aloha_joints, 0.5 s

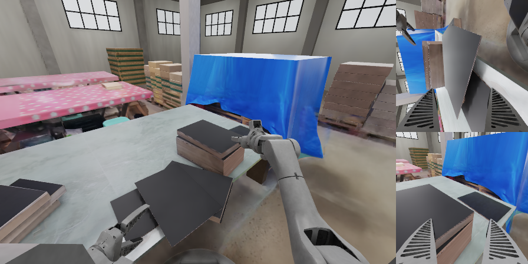R joints -67 -1 0 -103 -1 -55 0, 520 -244 227, 90 -3 -43, -2 -100 3, 119. L joints 148 60 -4 -129 53 12 6, 125 214 96, 82 -36 -44, -39 21 -90, 119. Base. Camera -236 25 665, 88 -2 -47, -1 -100 1
[2.589, 1.045, -0.076, -2.259, 0.921, 0.210, 0.112, 0.99, -1.176, -0.012, 0.001, -1.798, -0.018, -0.966, -0.006, 0.99, 0.000, 0.000, 0.000]

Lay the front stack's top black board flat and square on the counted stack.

[2.734, 1.156, -0.070, -2.307, 1.014, 0.143, 0.130, 0.99, -1.176, -0.012, 0.001, -1.798, -0.018, -0.966, -0.006, 0.99, 0.000, 0.000, 0.000]
